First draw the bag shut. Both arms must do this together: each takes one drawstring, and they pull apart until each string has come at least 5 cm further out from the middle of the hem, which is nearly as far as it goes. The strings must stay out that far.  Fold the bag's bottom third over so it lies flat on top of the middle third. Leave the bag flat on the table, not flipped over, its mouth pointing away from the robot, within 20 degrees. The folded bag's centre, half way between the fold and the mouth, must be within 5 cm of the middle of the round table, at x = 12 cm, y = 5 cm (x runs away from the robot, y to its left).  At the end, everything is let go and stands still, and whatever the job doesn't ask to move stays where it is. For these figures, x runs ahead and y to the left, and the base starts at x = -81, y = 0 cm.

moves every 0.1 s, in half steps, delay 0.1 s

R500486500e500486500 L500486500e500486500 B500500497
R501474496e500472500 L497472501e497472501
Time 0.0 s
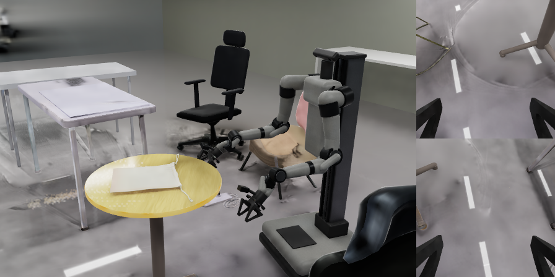C520 R490741784425566490468477592089e605689810 L537745649434566464472522593089e645689695

R501462496e500462500 L497460501e497460501
R501456498e500456500 L500456500e498456499
R501456498e500456500 L500456500e498454499
R501456496e501456498 L497454501e497454501
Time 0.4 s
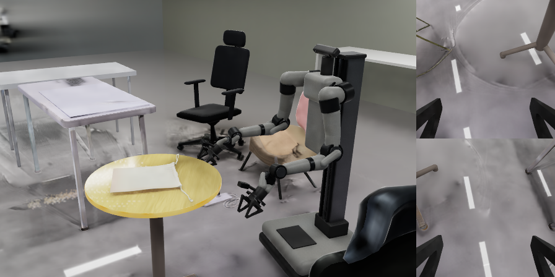C520 R490735784425566490468477592089e605683810 L537739649434566464472522593089e645684695

R501456496e501456498 L498454499e497454501
R501456498e502456501 L498454499e498454499
R501456498e500456500 L499456502e498454499
R501456498e502456501 L499456502e499456502
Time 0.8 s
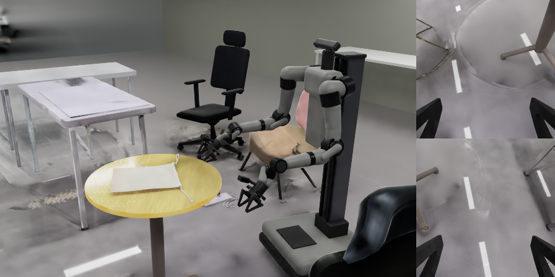C520 R490728784425566490468477592089e605676810 L537732649434566464472522593089e645677695

R501456496e502456501 L500456500e499454502
R501456496e500456500 L497454501e498454499
R501454498e502456501 L497454501e498454499
R501454498e502456501 L498454499e497454501
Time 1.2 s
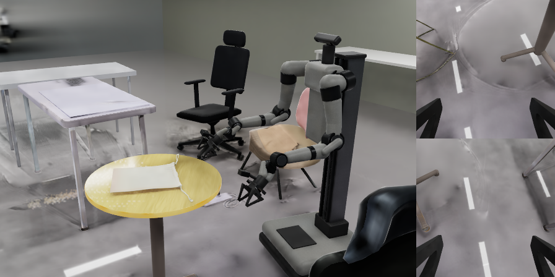C520 R490722784425566490468477592089e605669810 L537725649434566464472522593089e645670695

R501456498e500454500 L500456500e499454502
R501456498e500454500 L499456502e499454502
R501456498e502456501 L500456500e498454499
R501456496e502456501 L498456499e498454499
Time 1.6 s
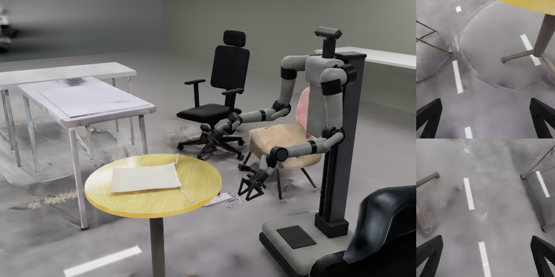C520 R490714784425566490468477592089e605662810 L537718649434566464472522593089e645663695

R503456497e502456501 L498454499e498454499
R501456498e502456501 L500454500e499454502
R501456498e500454500 L499456502e499454502
R501456496e500456500 L497456501e497454501
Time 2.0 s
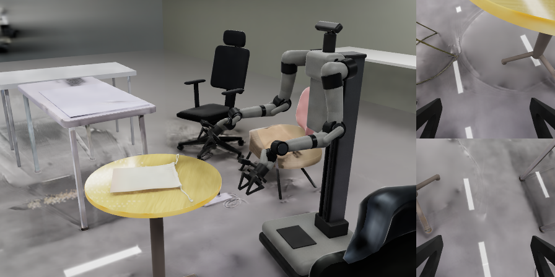C520 R490708784425566490468477592089e605656810 L537712649434566464472522593089e645656695

R501456498e502456501 L497456501e498454499
R501456498e502456501 L499456502e500454500
R503456499e502456501 L500456500e499454502
R501456496e502456501 L500456500e499454502
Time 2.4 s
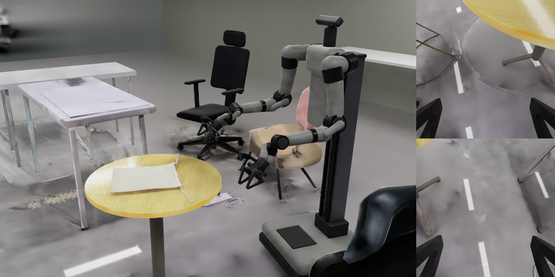C520 R490701784425566490468477592089e605648810 L537704649434566464472522593089e645649695

R501456496e500456500 L499456502e498454499
R501456498e500456500 L499456502e498454499
R501456498e502456501 L500456500e497454501
R501456496e503456499 L500456500e497454501
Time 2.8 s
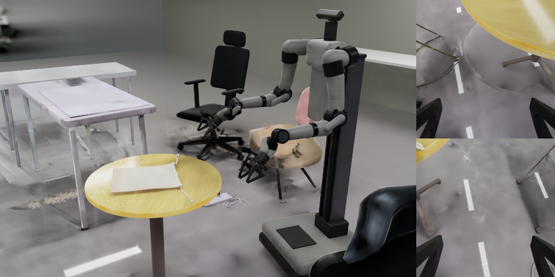C520 R490694784425566490468477592089e605641810 L537697649434566464472522593089e645642695

R501456496e502456501 L498454499e497454501
R501464496e502464501 L497462501e498462499
R501478498e502478501 L497476501e498476499
R503490499e501488498 L500490500e497486501
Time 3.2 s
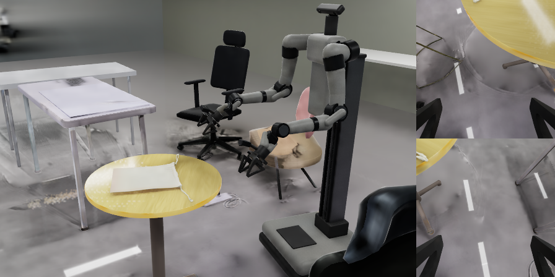C520 R490688784425566490468477592089e605635810 L537690649434566464472522593089e645636695

R503494499e501490498 Le497490503
R501494498e501492498 Le497490503
R501496498e501492498 Le497490501
R501498496
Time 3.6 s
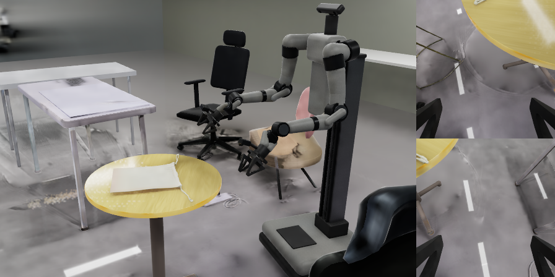C520 R490687784425565490468477592089e605635810 L537690649434566464472522593089e645635695

R501496498
R501496498
R501496498
hold
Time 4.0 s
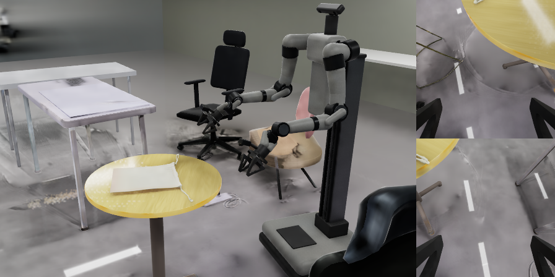C520 R490686784425565490468477592089e605635810 L537690649434566464472522593089e645635695

hold
B504503498
B508506495
B512508494
B515510493
B516511493
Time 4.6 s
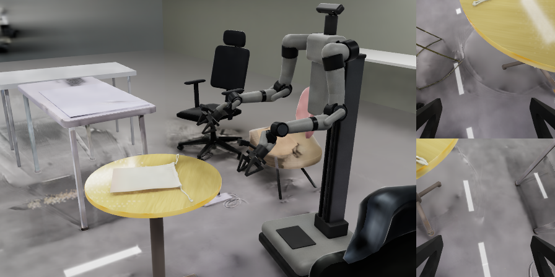C520 R489686784425565490468477592089e604635809 L535690649434566465473522594089e643635694

B516512493
B516512493
B515512493
B515512492
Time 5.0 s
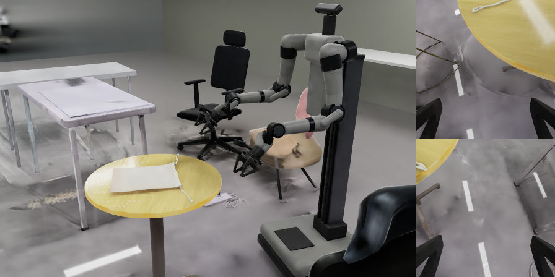C520 R486686782425565492470477593089e602635806 L530690646433566466474522594089e639635690

B515512492
B516512492
B516512493
B516512493
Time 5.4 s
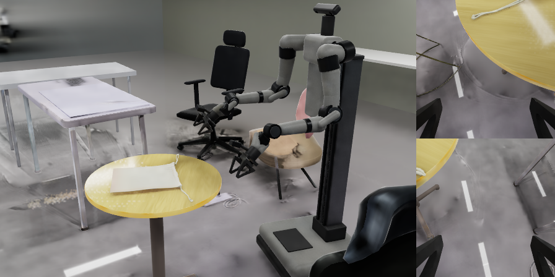C520 R484686781425565493471477593089e600635803 L526690644433566467475522594089e635635686

B516512493
B516512493
B516512493
B516512492
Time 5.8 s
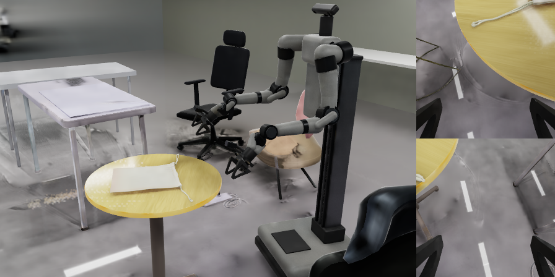C520 R482686779425565494473477593089e598635799 L521690642432566468477522595089e631635682

B516512492
B516511493
B516511493
B515511493
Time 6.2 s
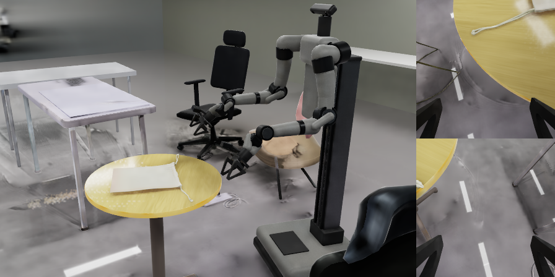C520 R479686778424565495474477594089e596635796 L516690640432566469478522595089e627635679

B515512493
B515512492
B516512492
B516512492
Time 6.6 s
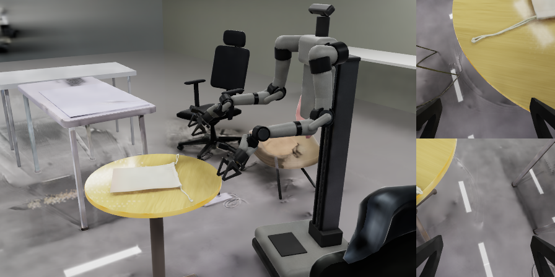C520 R476686777424565496476477594089e593635793 L512690639431566470480522595089e623635675

B516512493
B516512493
B516512493
B516512493
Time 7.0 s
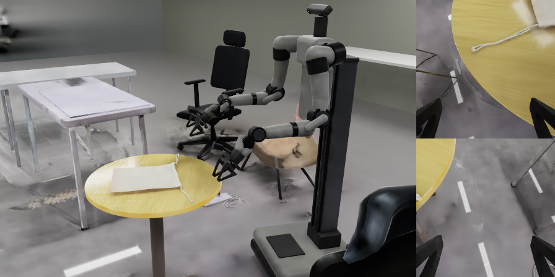C520 R474686776424565497477477595089e591635791 L508690637431566471481522596089e619635672

B516512493
B516512493
B516512493
B515512492
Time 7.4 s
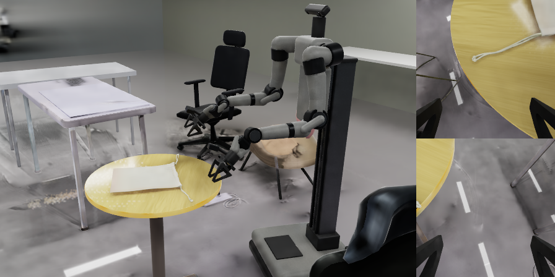C520 R471686774424565499479477595089e588635787 L502690635430566472483522596089e614635668

B515512492
B515512492
B516512493
B516512493
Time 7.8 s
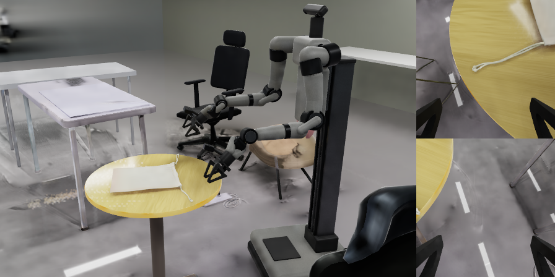C520 R469686773424565500480477595089e586635784 L497690634430566474484522596089e610635665

B516512493
B516512493
B516512493
B516512492
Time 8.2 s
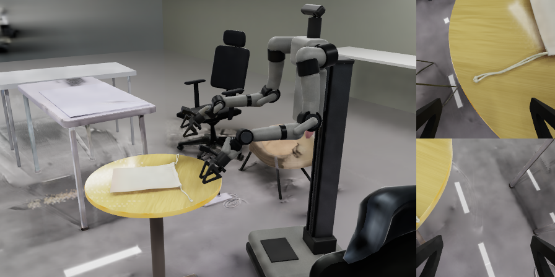C520 R466686772424565501482477596089e584635781 L493690632429566475486522597089e606635662

B515512492
B515512492
B515511493
B516511493
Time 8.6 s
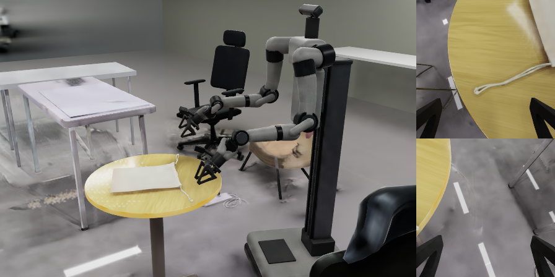C520 R464686771424565502483477596089e581635779 L488690631429566476487522597089e602635659

B516511493
B516512493
B516512493
B515512493
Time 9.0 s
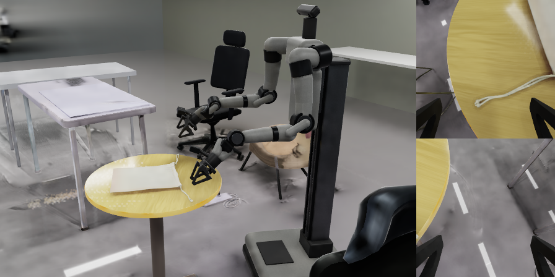C520 R460686770424565503485477596089e578635776 L483690629429566477489522597089e597635656

B515512493
B515512492
B516512492
B516512493
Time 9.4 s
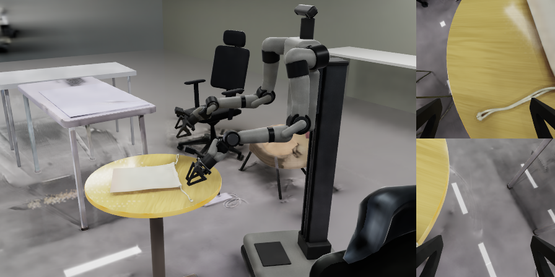C520 R458686769424565504486477596089e576635773 L478690628428566478490522597089e592635652

B516512493
B516512493
B515512493
B515512492
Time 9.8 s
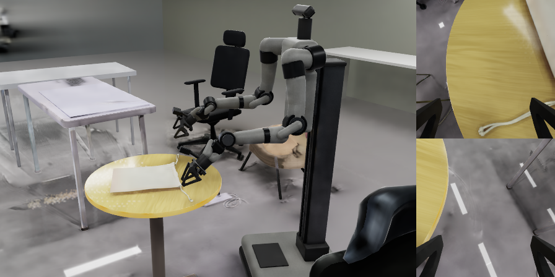C520 R455686768425565505487477597089e573635770 L474690627428566479492522597089e588635650

B515512492
B516512492
B516512493
B516512493
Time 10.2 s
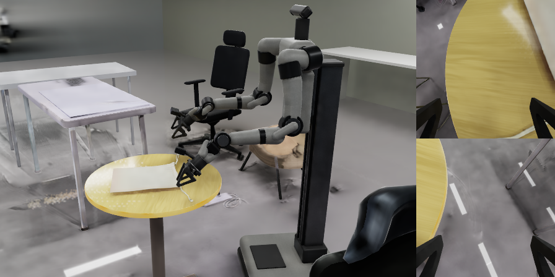C520 R453686768425565507489477597089e571635768 L469690626428566480493522597089e584635647

B516512493
B515512493
B515512493
B515512493
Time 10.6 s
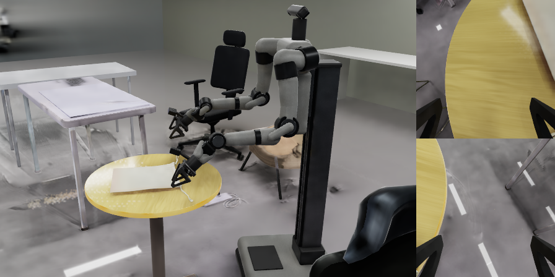C520 R450686767425565508490477597089e568635765 L464690625427566481495522597089e579635644

B516512492
B516512492
B516512492
B516512493
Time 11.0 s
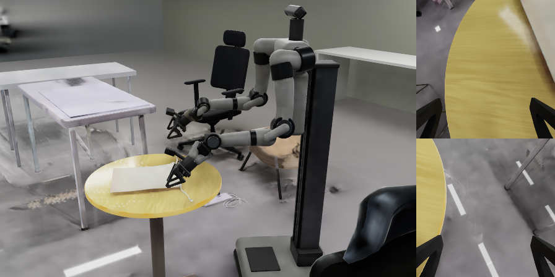C520 R447686766425565509492477597089e565635763 L459690624427566482496522597089e574635641

B515512493
B515512493
B515512493
B516512492
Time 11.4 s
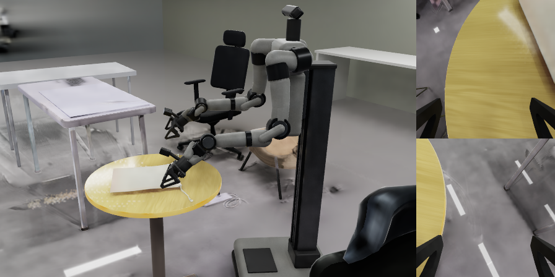C520 R444686765425565510494477597089e562635760 L453690623427566484498522598089e569635638

B516512492
B516512492
B515512493
B515512493
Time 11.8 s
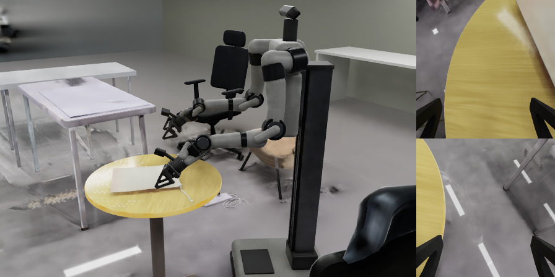C520 R441686765425565512495477597089e559635757 L448690622427566485500522598089e564635636

B515512493
B515512493
B516512493
B516512492
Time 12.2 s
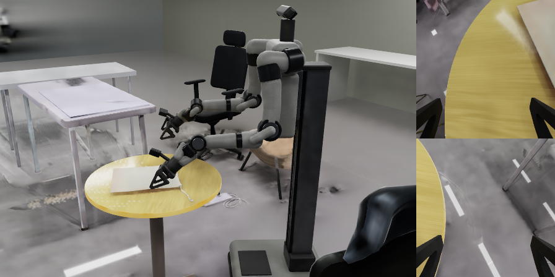C520 R439686764425565513497477597089e556635755 L443690621426566486501522598089e560635633

B516512493
B516512492
B515512493
B515512493
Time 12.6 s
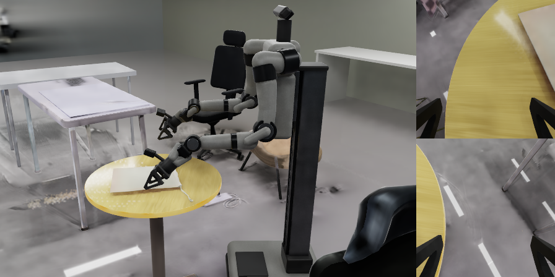C520 R436686763426565514498477597089e553635752 L438690621426566487503522598089e555635631

B515512493
B515512492
B516512492
B516512492
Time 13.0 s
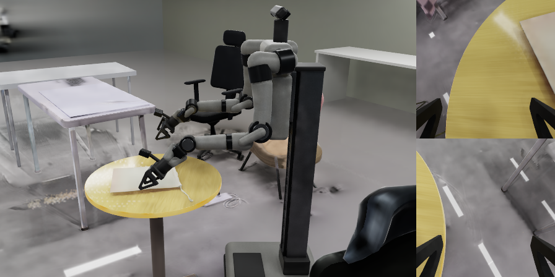C520 R433686763426565515500477597089e550635750 L433690620426566488504522597089e550635628

B516512493
B515512493
B515512493
B515512493
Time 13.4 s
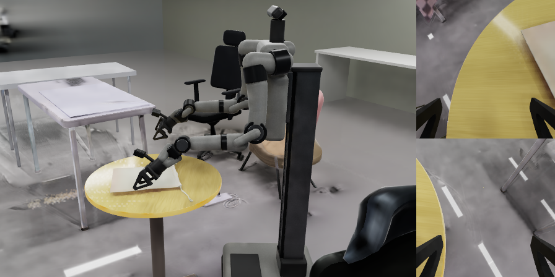C520 R430686762426565516501477597089e547635748 L428690620426566489506522597089e545635626

B515512493
B515512493
B515512493
B516512492
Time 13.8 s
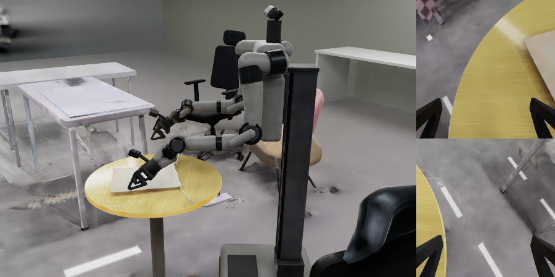C520 R427686762426565517503477597089e544635745 L423690619426566490507522597089e540635624

B516511492
B516512492
B515512493
B515512493
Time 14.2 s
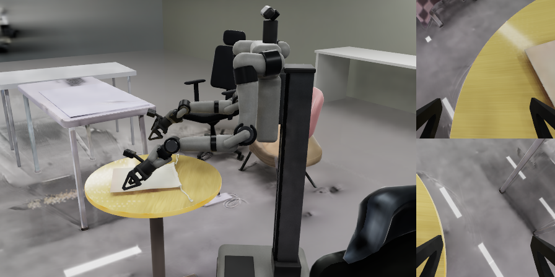C520 R424686762427565518504477597089e541635743 L418690619425566492509522597089e535635622

B515512493
B515512493
B515512492
B515512492
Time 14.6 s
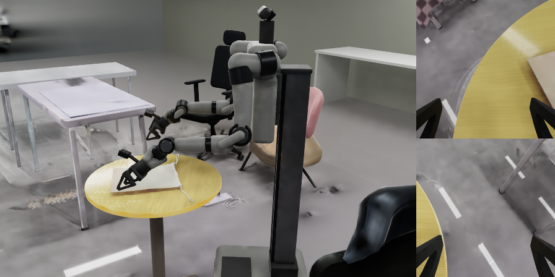C520 R422686761427565519506477597089e538635741 L414690619425566493510522597089e531635620

B516512493
B516512493
B512509495
B507506497
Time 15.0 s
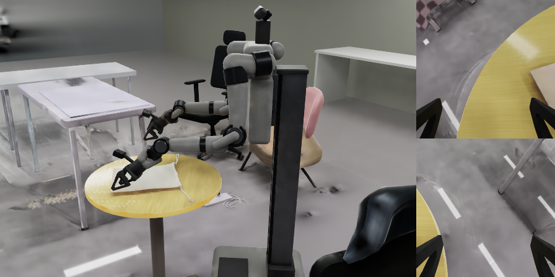C520 R419686761427565521507477597089e535635739 L408690619425566494512522597089e525635618

hold
hold
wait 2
R513496487503486492500 L523494508497508492500
R528494475508474483500 L546492514494516484500
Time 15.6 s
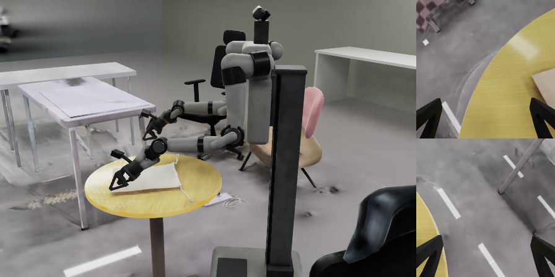C520 R418686760428566520506477597089e534635739 L407690619426567494513523597089e524635616

R535492470510468481492 L554488519494520482492
R540496474510468481492 L564500518494520478492
R540496474510468479491 L566500520494522478491
R540494474512468479500 L560494520492522481500
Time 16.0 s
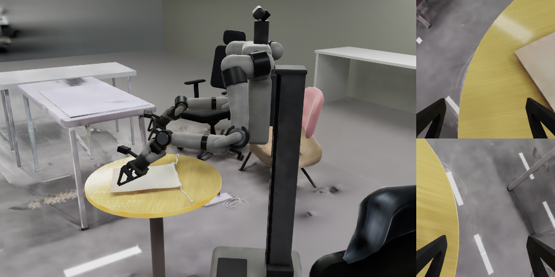C520 R425685754433574509482472594080e538632748 L417687622433575499527525593081e528634609

R538494474512466479494 L560496518492520479493
R534488477512466481500 L562498520494520478500
R532488481512468483493 L560496518494522478493
R532490477510468481495 L560498518494522478500
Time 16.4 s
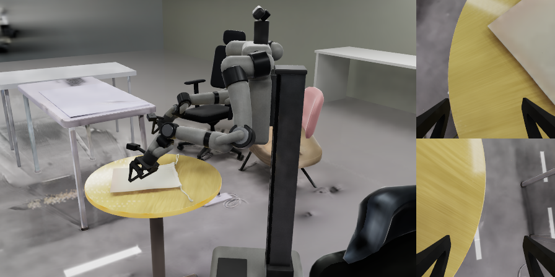C520 R433686747444583500457470585072e540625758 L428686626444583503543525587072e531631601

R534496477510468479493 L560498518494520478493
R532492479512468481500 L558496519494520480500
R532494479512468483494 L558498519494520480493
R532496477510468481500 L556498517492520481500
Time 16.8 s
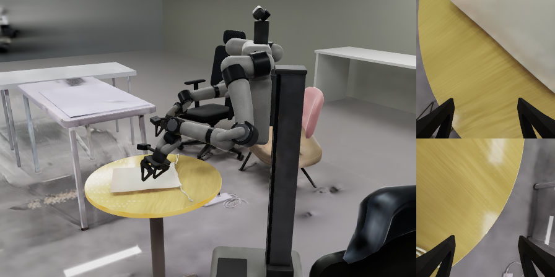C520 R440686741457590495435473570063e538616765 L441687630458591506558522579063e532626594

R532500477510468481493 L556500517492520481493
R528498477510468483495 L556500517494522480500
R528502477510468483493 L554502515494520480493
R530506477510468481500 L554504515492520481500
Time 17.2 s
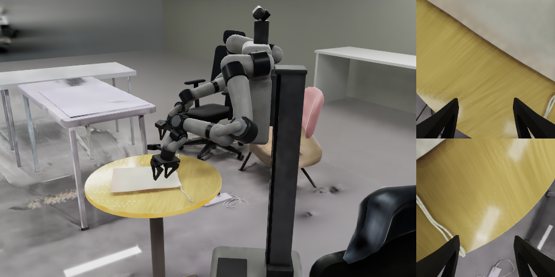C520 R448687734471595492417479551054e534608769 L453688633472596506571517568055e530620589

R530508481512468481494 L554504517492520481493
R528508481512468483500 L552502515492520483500
R524506480510472483493 L543500510492518485493
R520504480507476485500 L535500509493514487500e471464493
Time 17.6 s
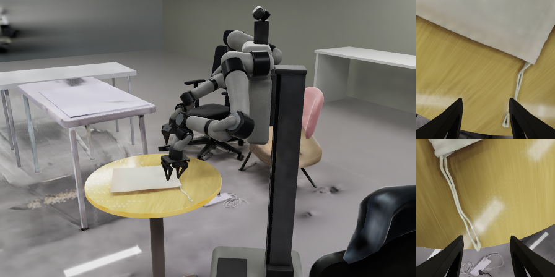C520 R455690730484599495406486532047e530603769 L464691637485599505581509558047e526615587

R512502483505480489500 L527500505495512490500e471466495
R505500493503488494500 L510496497496506496500
R508502495503492494500 L506496495496506496500
R507502493503490494500 L514500503497506494500
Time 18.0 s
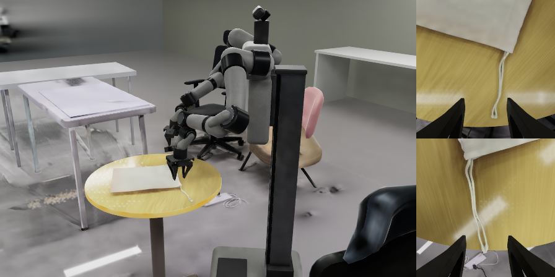C520 R459691726493600497402494519042e526600768 L470691639493600503586505550042e522610586

R509504491503490494500 L515500505497506494500
R507502493504490496500 L513500505497504494500
R508502495504490496500 L512500501498504496500
R508502495503492494500 L510500503498506496500e486482501
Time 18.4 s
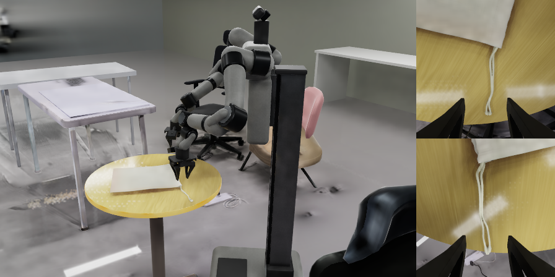C520 R461692724496600498401497512042e525600767 L474692639497600501588502547042e520608586

R508502495503492494500 L513500505497506494500e482480502
R502500496502494496500 L500496500
L492492503
L498496504
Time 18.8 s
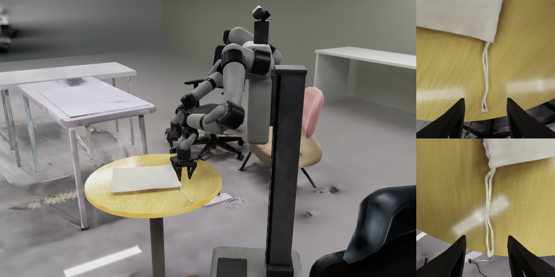C520 R462692723499600499400499508042e524599767 L476693639500600499589500545042e518606586

L500496504
L500496504
L498496504
L500498502
L500496504
